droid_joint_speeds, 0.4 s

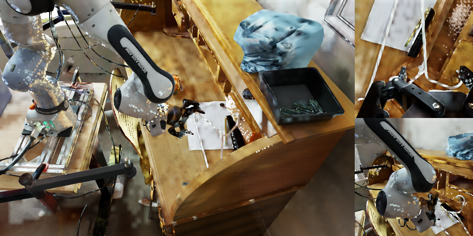R joints -4 13 -8 -134 130 151 -81, 603 -83 165, 79 21 -58, 42 51 75, 85. Camera 552 -757 1001, -3 64 -77, 100 4 0

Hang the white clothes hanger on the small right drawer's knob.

[0.01, 0.01, 0.00, 0.01, 0.02, 0.01, -0.02, 0.00]
